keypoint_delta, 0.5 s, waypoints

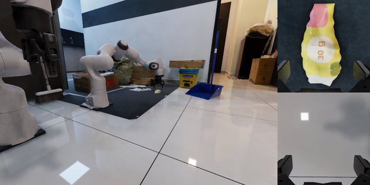R -271 31 353, 1 100 0, -87 0 49, 85. L 225 293 1417, 0 100 0, 91 0 -41, 85. Camera 347, 0 24 97, 100 0 0

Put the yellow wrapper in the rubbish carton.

L499534501497500502504500498
